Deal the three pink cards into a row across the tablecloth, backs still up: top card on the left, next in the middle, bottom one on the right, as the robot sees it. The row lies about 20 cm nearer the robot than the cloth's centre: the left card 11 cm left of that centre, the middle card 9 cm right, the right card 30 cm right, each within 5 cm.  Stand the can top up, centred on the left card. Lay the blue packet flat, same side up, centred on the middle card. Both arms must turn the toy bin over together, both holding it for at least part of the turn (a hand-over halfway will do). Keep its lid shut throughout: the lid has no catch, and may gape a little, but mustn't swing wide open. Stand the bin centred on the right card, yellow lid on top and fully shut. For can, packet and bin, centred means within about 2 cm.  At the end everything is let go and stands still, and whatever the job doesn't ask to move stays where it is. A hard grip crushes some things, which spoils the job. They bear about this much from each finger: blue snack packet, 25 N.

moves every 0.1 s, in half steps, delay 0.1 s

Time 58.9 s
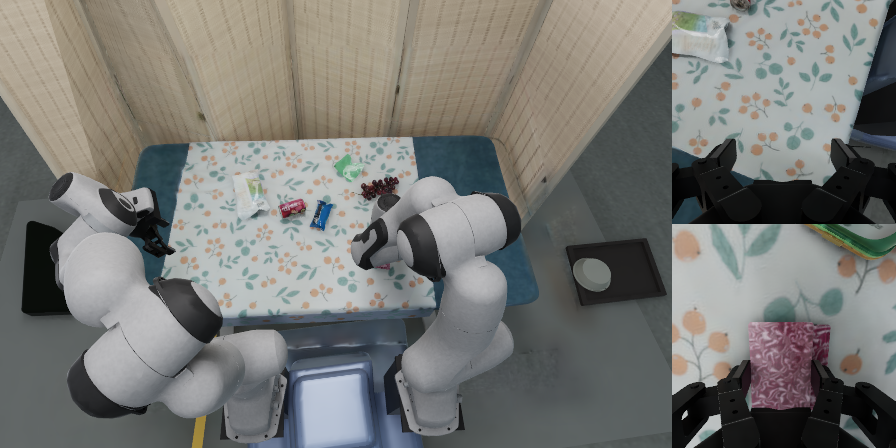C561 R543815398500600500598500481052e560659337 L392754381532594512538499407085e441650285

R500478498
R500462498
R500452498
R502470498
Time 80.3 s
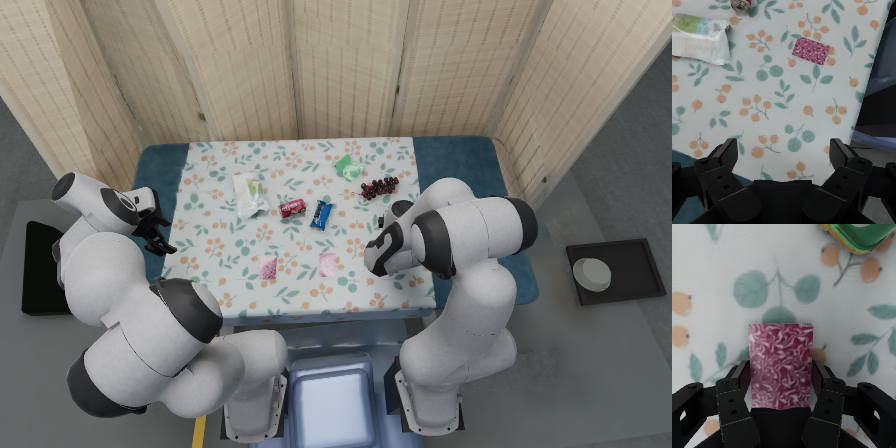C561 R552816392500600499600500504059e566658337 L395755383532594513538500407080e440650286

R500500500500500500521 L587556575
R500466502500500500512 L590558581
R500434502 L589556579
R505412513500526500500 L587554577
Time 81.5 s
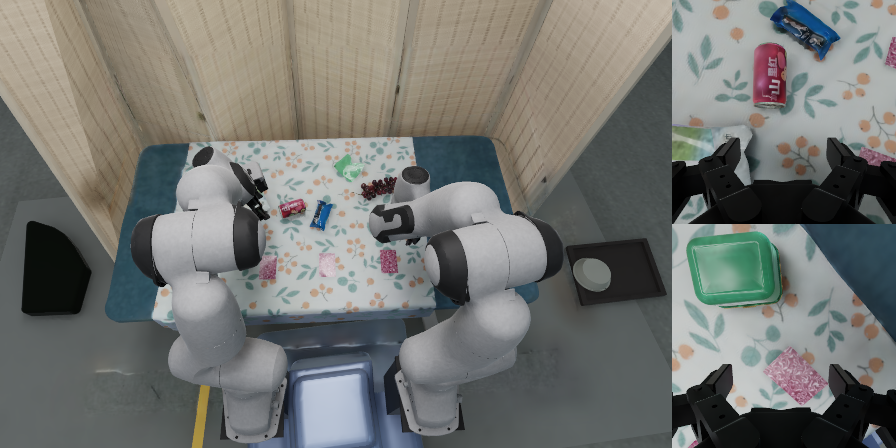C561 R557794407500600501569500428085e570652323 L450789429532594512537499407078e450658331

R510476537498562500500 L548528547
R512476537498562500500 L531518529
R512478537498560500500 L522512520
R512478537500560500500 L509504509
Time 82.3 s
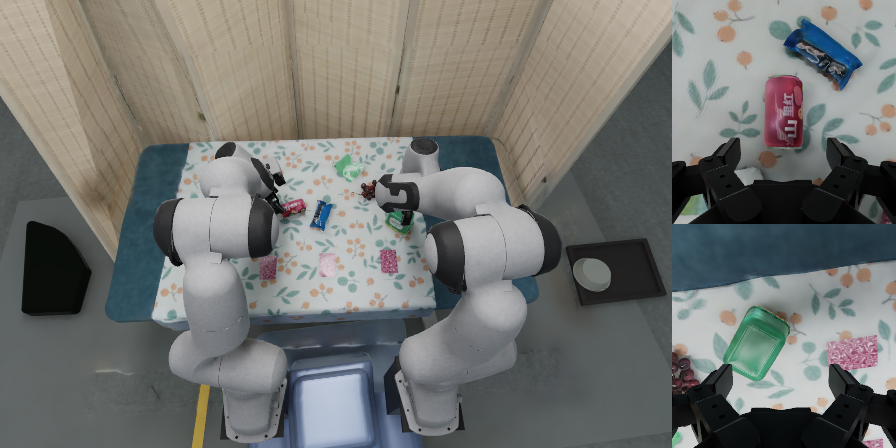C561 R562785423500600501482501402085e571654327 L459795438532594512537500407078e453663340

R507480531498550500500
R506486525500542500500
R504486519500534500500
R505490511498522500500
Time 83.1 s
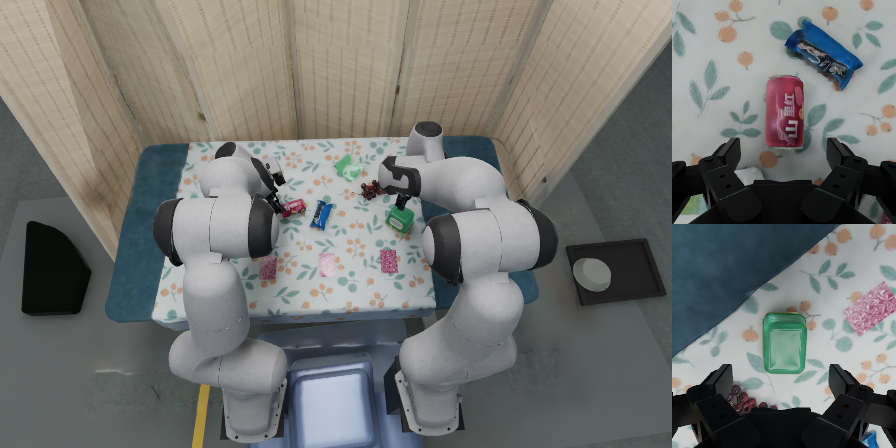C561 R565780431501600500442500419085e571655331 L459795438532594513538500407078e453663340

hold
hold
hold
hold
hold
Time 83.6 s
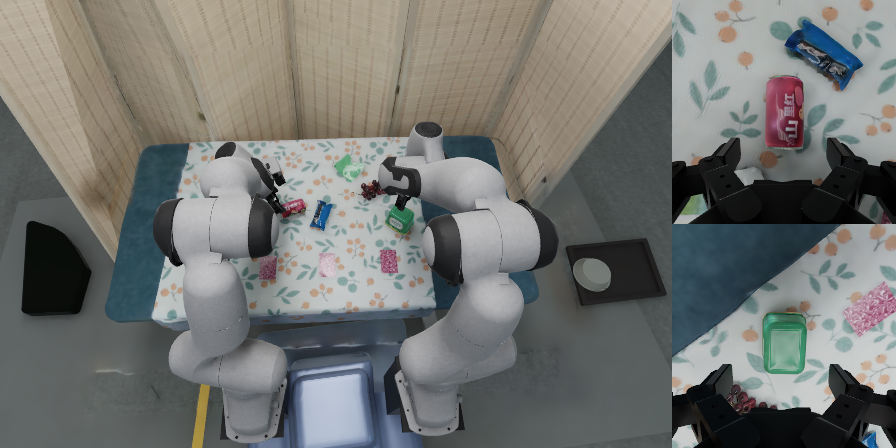C561 R565780431501600500442501419085e571655330 L459795438532594513538500407078e454663341

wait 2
L510528505
L519552508500502500500
L523564512
L513536511
L507520509
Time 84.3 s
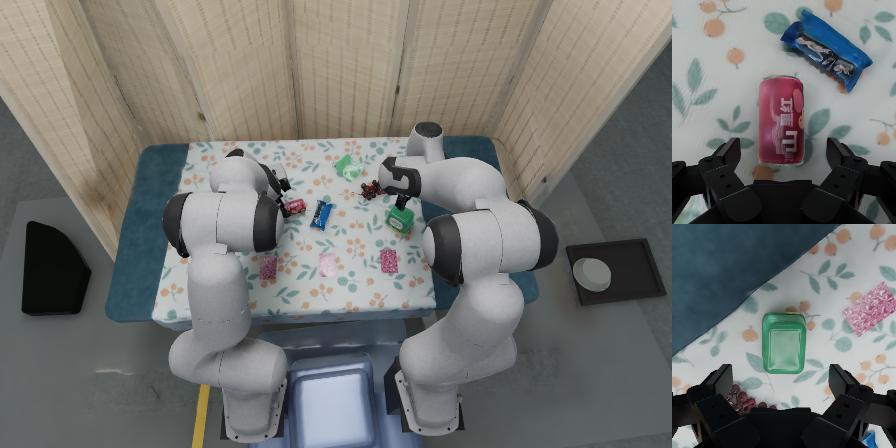C561 R565780431500600500442500419085e571655330 L463804439531594512537499407078e455667346

L507520507
L512532505
L511528509502502500500
L507518507
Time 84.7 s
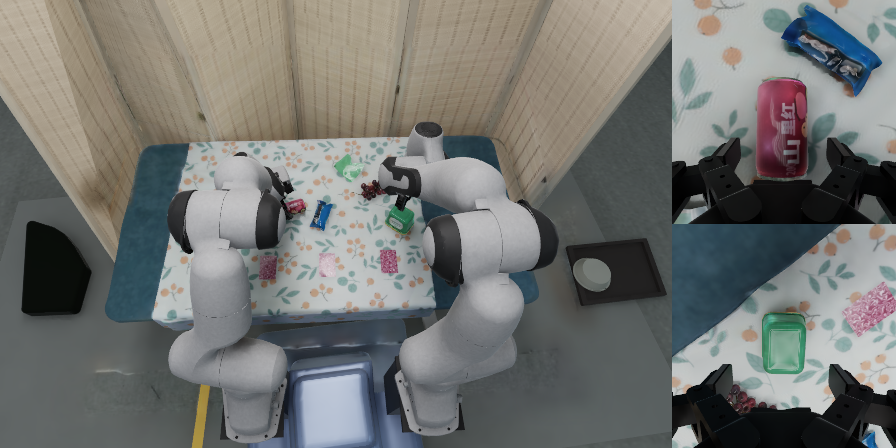C561 R565780431500600500442500419085e571655330 L465808440532594512537500407078e455670349

L503514506
L504516504
L505516507
L508516505
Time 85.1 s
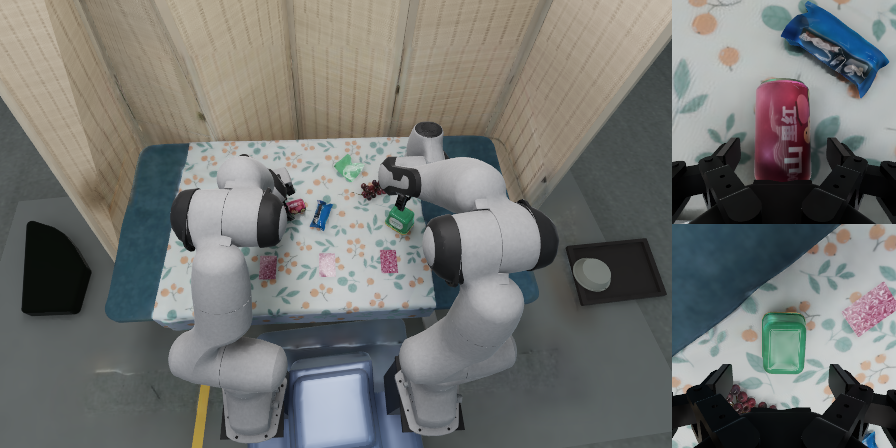C561 R565780431500600500442500419085e571655330 L465811440532594512536500407078e456672351

L504512504
L502506504
L500502504
hold
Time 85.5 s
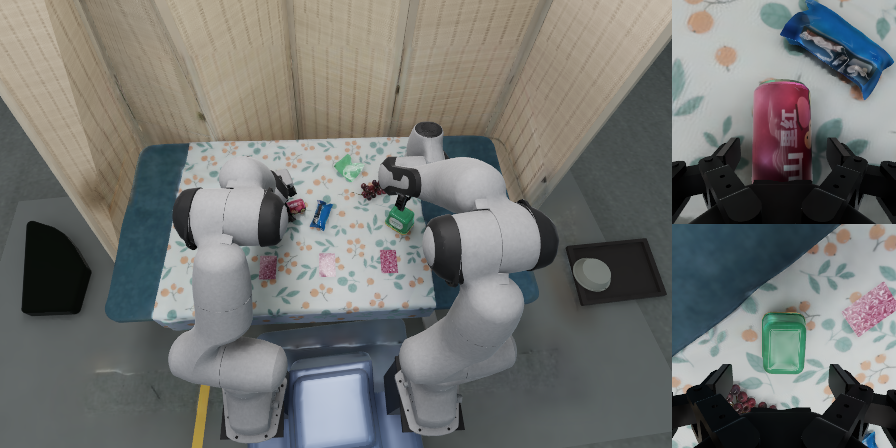C561 R565780431500600500442500419085e571655330 L466813440532594512536500407078e456673352

hold
hold
hold
hold
hold
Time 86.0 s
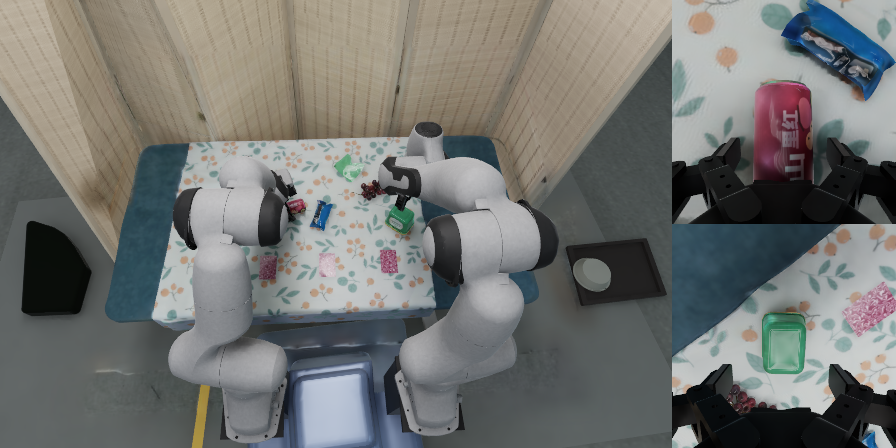C561 R565780431500600500442500419085e571655330 L466813441532594513536500407078e456673352

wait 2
L500500500500500500460
L500500500500500500460
L500500500500500500460
L500500500500500500469
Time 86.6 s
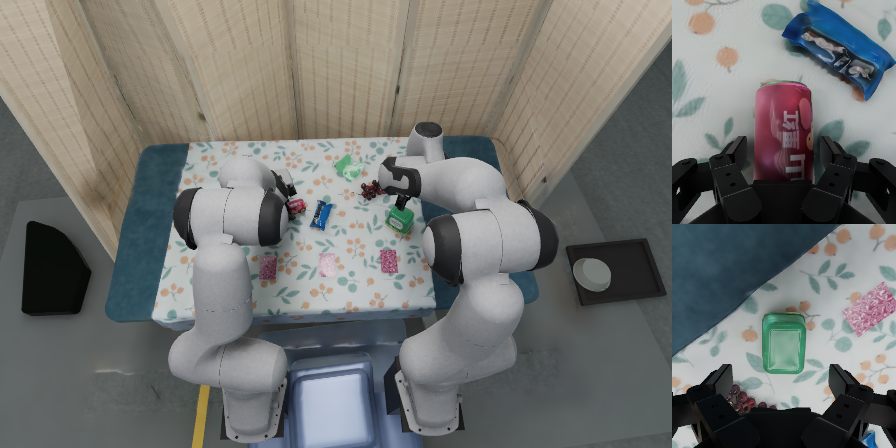C561 R565780431500600500442500419085e571655330 L466813441532594513536500407062e456673352

L500500500500500500477
L500500500500500500486
L500486500500500500487
L500472500500500500487
L500448500
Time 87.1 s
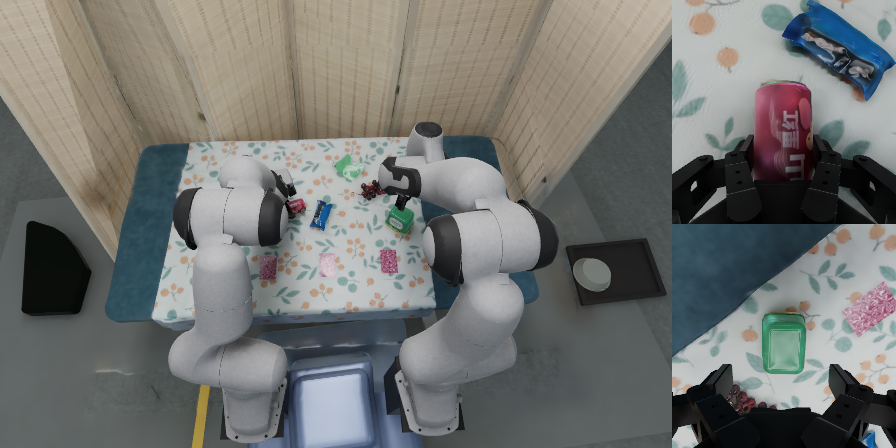C561 R565780431500600500442500419085e571655330 L466812441532594513536500407048e456672351

L500434496
L498456496
L498486496
L498506496
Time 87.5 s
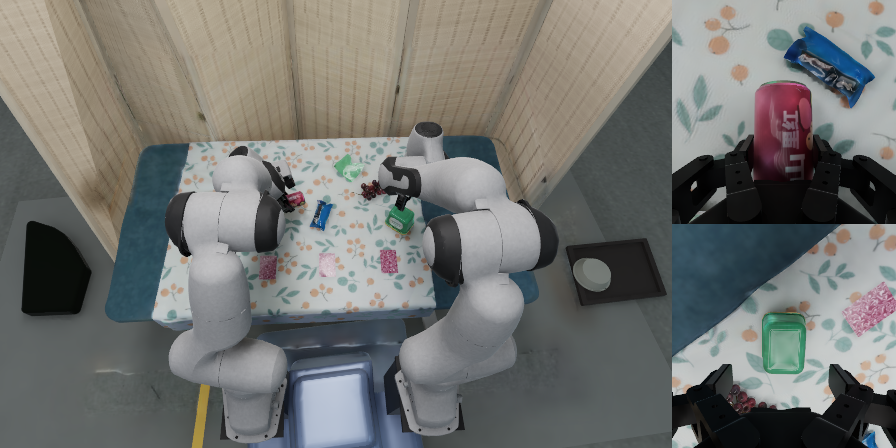C561 R565780431500600500442500419085e571655330 L466802441533594513536500407048e456668346

hold
L502494502
hold
hold
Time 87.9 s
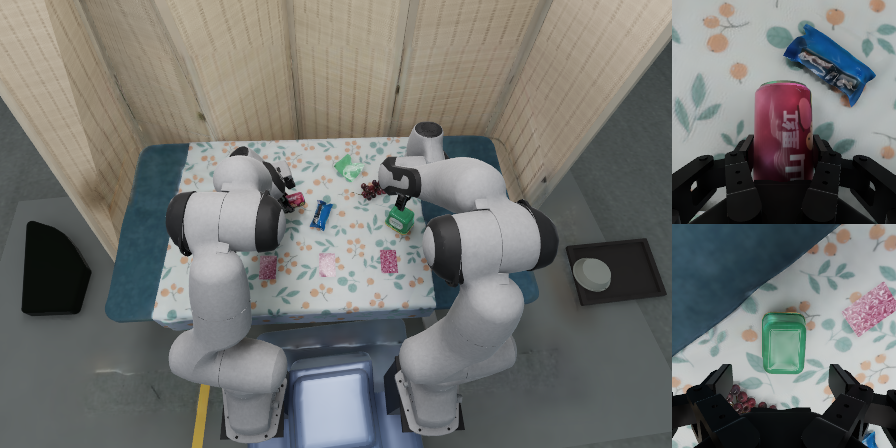C561 R565780431500600500442500419085e571655330 L466803441532594513536500407048e456668346

hold
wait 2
L494488481498506516490
L486476462499512532490
L482470438499516550490
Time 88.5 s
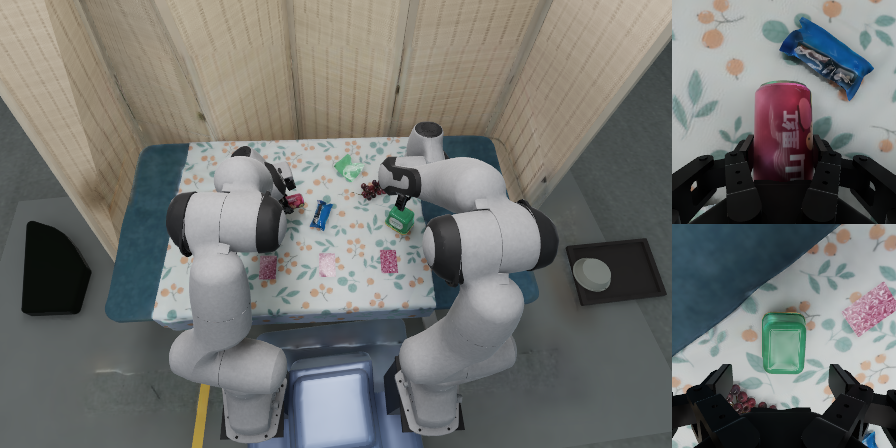C561 R565780431500600500442500419085e571655330 L465802439526596511533502406048e457666344

L477476425500518558490
L471492425498518560490
L479496454500510540490
L477494453500512542490
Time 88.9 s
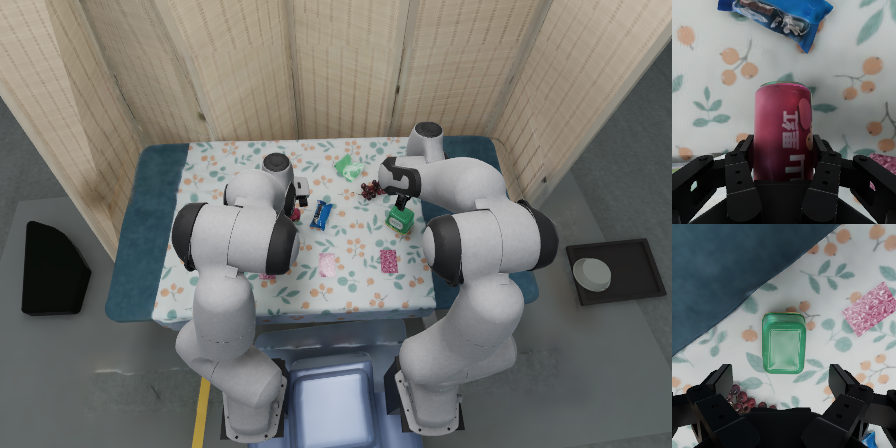C561 R565780431500600500442500419085e571655330 L462798425490599509518511402048e464660333

L469494445499518550490
L481496450500510540490
L489494453502512540490
L467494446499518552490
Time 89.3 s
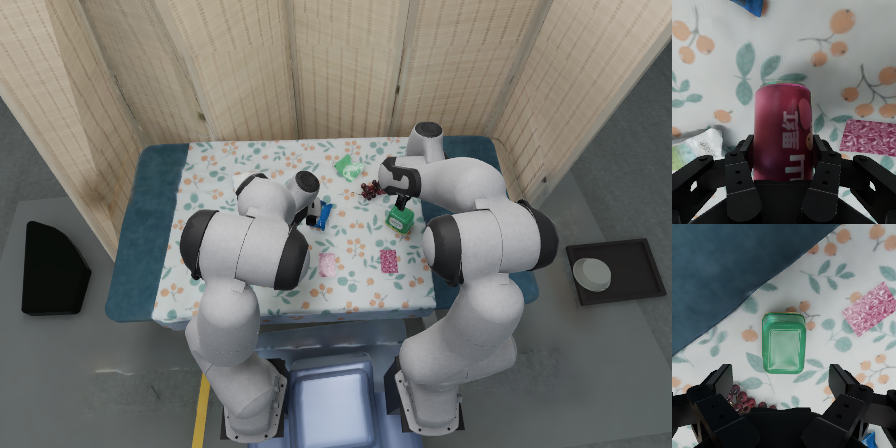C561 R565780431500600500442500419085e571655330 L459798415463592511504514401048e470658327

L467494424501520568490
L486498422502520564490
L473494431502520564490
L469496433500520562490
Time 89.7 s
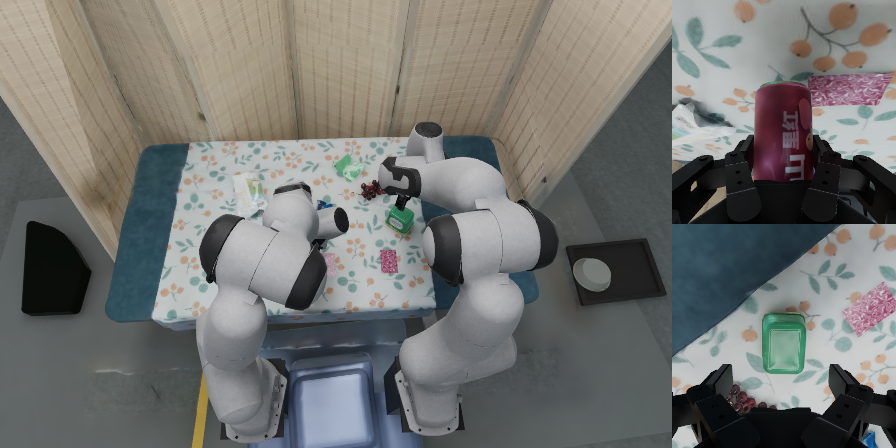C561 R565780431500600500442500419085e571655330 L453797401429568519483510402048e479660322

L473496429500520562490
L485512448501516546490
L491530467501510530490
L491528491499502512490
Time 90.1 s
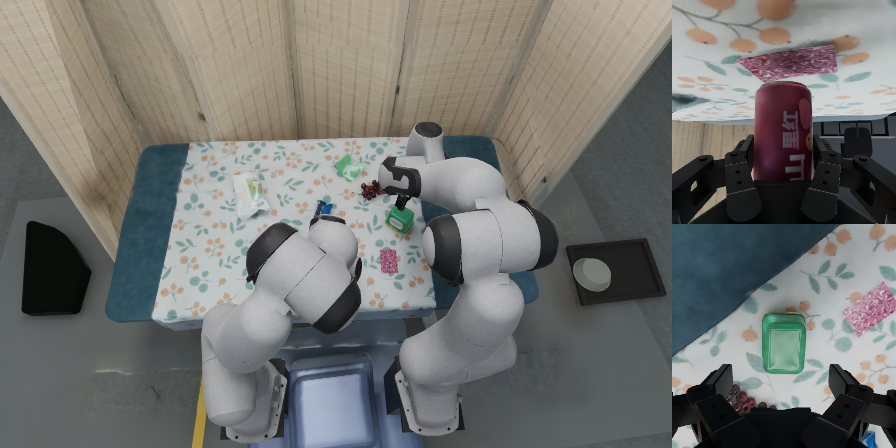C561 R565780431500600500442500419085e571655330 L449798388412537530468501405048e494667318

L494518501
L501508506
L498504502
L496504500
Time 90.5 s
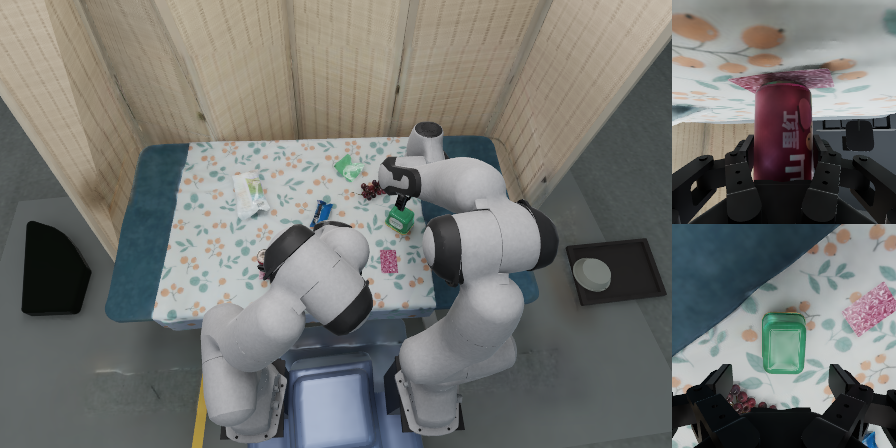C561 R565780431500600500442500419085e571655330 L448802387411535530467500405048e500671319

hold
hold
hold
hold
L500500500500500500522
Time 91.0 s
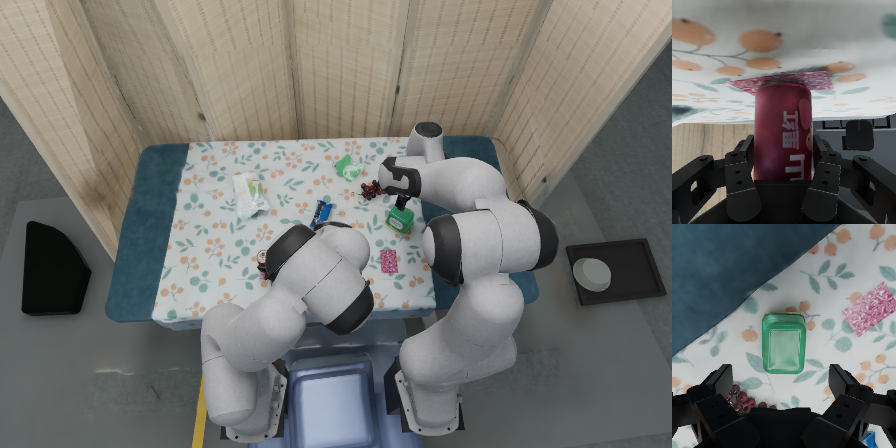C561 R565780431500600500442500419085e571655330 L448802387411535530467499405048e500672320

L500498500500500500522
L500498500500500500521
L500500500500500500513
L521476492500500500506
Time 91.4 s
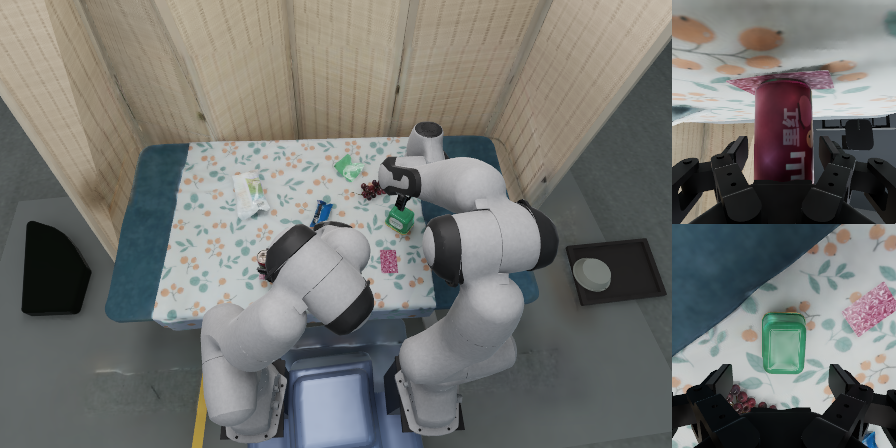C561 R565780431500600500442500419085e571655330 L448802387411534530468499405067e500671319

L542452484
L571434495507486489500
L579438512512472477500
L562470544515460467500
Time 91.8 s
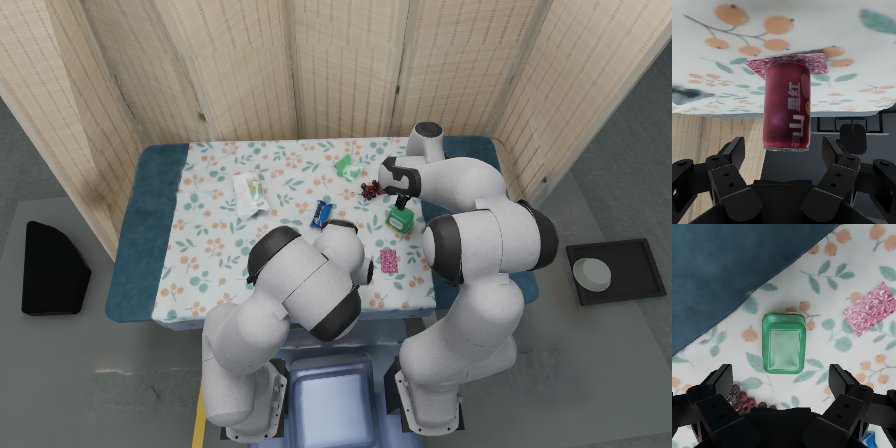C561 R565780431500600500442500419085e571655330 L458793386411538526474505404070e493665316

L545496557518456464500
L534518560520454462500
L538516560520454462500
L544512559520454462500
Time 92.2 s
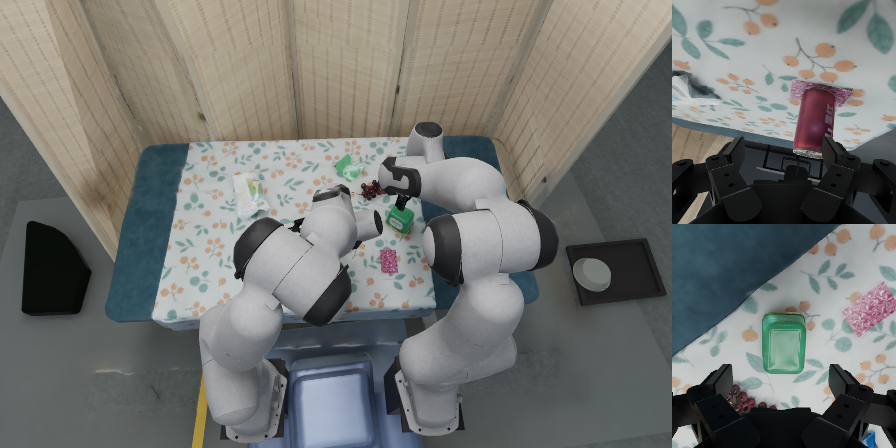C561 R565780431500600500442500419085e571655330 L468792397420560505510521403070e488664321

L542514559520454462500
L540516560520456460500
L540516560520456460500
L542514561520454462500
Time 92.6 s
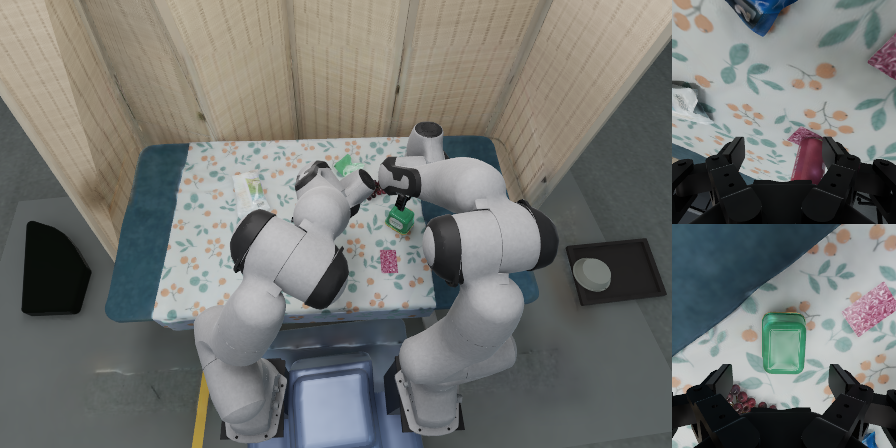C561 R565780431500600500442500419085e571655330 L477794410442581492548527417070e487666327

L542514563518454462500
L544516563520454462500
L542514563520454460500
L539512556518460464500
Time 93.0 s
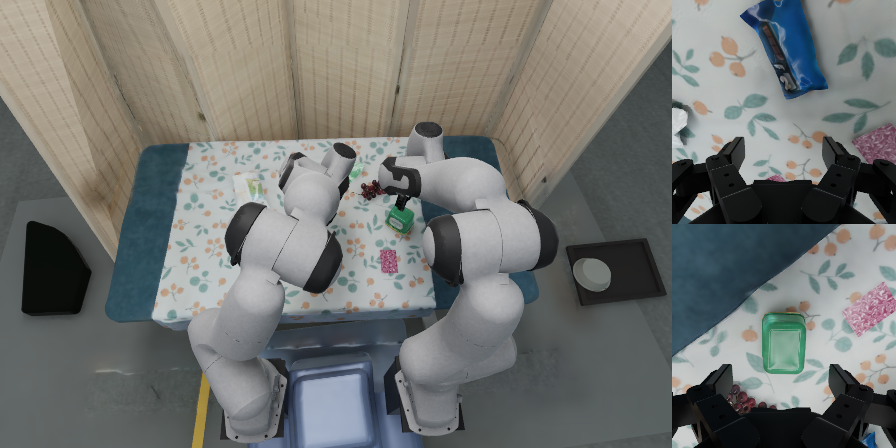C561 R565780431500600500442500419085e571655330 L486796423471595490580519443070e484667333

L537512552517464468500
L530512543515470475500
L525510535512474479500
L516506524508482485500
